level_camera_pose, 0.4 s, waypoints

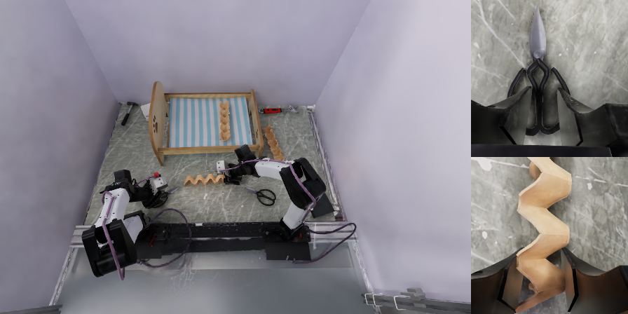R 14 952 441, -72 69 0, -15 -16 98, 42. L -280 953 340, 61 71 35, 52 -3 -85, 32. Camera 974, 5 86 51, 100 -6 0
R503738360428569500485484598042 L430738335561571535552497415032

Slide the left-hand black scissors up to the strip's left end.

R503738360428569500485484598040 L429738336560571537553499415032
